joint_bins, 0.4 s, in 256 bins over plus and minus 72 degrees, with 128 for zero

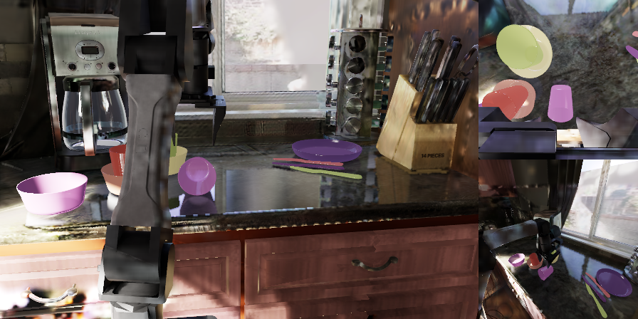R joints -12 117 122 -87 -3 -11, 365 -78 107, 15 2 -99, -2 -100 -3, 74. Camera -456 -73 298, 96 -11 -27, -12 -99 0

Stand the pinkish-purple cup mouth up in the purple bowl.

128 128 128 128 128 128 255
